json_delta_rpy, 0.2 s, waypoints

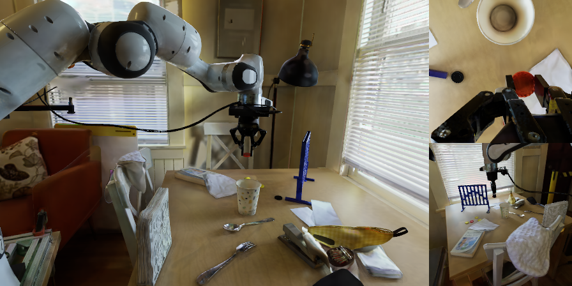R 728 238 202, -1 -2 -100, -81 59 0, 29. Camera 266 -515 440, 39 89 -23, 92 -40 2

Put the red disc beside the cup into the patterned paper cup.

{"arm": {"position": {"x": -17.8, "y": -41.3, "z": -25.0}, "rotation": {"roll": 0.7, "pitch": -0.3, "yaw": -11.2}, "grip": 0.00}}
